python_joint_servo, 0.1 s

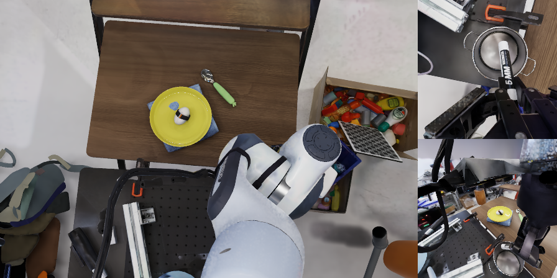R joints 16 -4 -52 -152 -4 144 43, 320 -222 176, -9 9 -99, 97 25 -6, 14. Camera 209 -75 1169, 20 3 -98, 8 -100 -1
arm.servo_j([0.279, -0.071, -0.905, -2.658, -0.065, 2.516, 0.752])
arm.gripper.move(0.014)

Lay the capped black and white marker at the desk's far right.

arm.servo_j([0.302, -0.023, -0.909, -2.620, 0.032, 2.503, 0.715])
arm.gripper.move(0.000)
